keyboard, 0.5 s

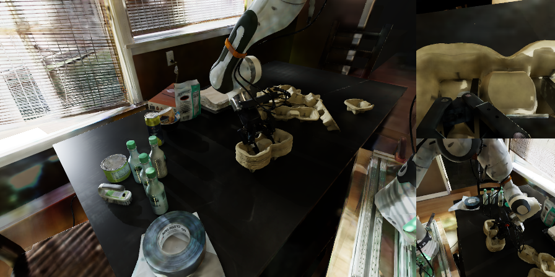R 193 476 589, 38 68 -62, -85 0 -53, 74. Camera 540, -2 58 81, 100 4 0

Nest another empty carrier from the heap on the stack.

> a5 r53 w28 i1 q5 j5 x22
